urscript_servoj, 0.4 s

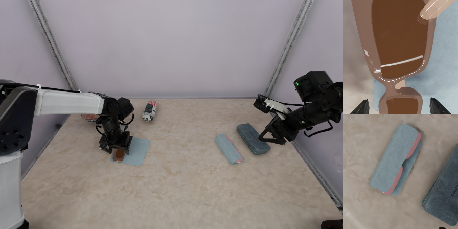R joints 5 75 63 -53 -19 -36, 296 -316 173, 35 37 -86, 71 -70 -1, 60. L joints -28 118 83 -56 0 -25, 333 223 25, -2 1 -100, -5 -100 -1, 66. Camera -87 3 579, 76 0 -64, 0 -100 0
servoj([0.0930, 1.3148, 1.0949, -0.9255, -0.3369, -0.6292]) # right
rq_move(95) # right
servoj([-0.4869, 2.0564, 1.4478, -0.9709, 0.0018, -0.4411]) # left
rq_move(78) # left

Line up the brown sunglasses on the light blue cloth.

servoj([-0.4869, 2.0580, 1.4478, -0.9703, 0.0018, -0.4411]) # left
rq_move(107) # left
